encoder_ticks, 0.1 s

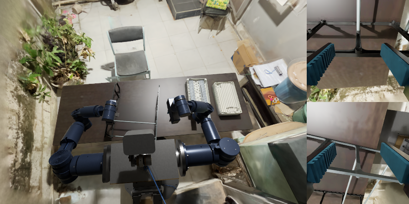R joints 159 -91 33 108 78 -121 2, 283 -181 231, -5 10 -99, -99 -11 4, 57. L joints -141 -87 165 -114 -57 130 -1, 325 261 210, 4 27 -96, -99 15 0, 59. Camera 1 -48 1277, 37 -2 -93, -8 -100 -1
3851,1017,2429,3273,2939,667,2071,57,443,1059,3930,746,1401,3524,2038,59

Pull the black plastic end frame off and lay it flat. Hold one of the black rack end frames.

3870,889,2352,3145,2887,704,2166,56,443,1059,3930,746,1401,3524,2038,58
